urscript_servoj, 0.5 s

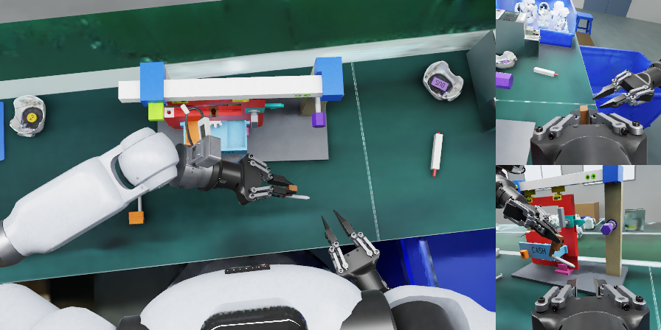R joints -113 15 -18 128 4 39 53, 189 -174 137, 91 35 -23, 35 -94 -5, 26. L joints 20 -41 36 -120 -48 36 35, 248 -101 185, -20 -83 -52, -97 8 24, 12. Camera 120 -3 1273, 17 -2 -99, -11 -99 0
servoj([-1.9639, 0.2684, -0.3203, 2.2259, 0.0629, 0.6814, 0.9248]) # right
rq_move(181) # right
servoj([0.3483, -0.7225, 0.6338, -2.0995, -0.8366, 0.6337, 0.6132]) # left
rq_move(222) # left

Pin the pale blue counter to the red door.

servoj([-1.9702, 0.2705, -0.3139, 2.2273, 0.0635, 0.6814, 0.9230]) # right
rq_move(179) # right
servoj([-0.1297, -0.7515, 0.8223, -2.0984, -0.5702, 0.6021, 1.0158]) # left
rq_move(255) # left
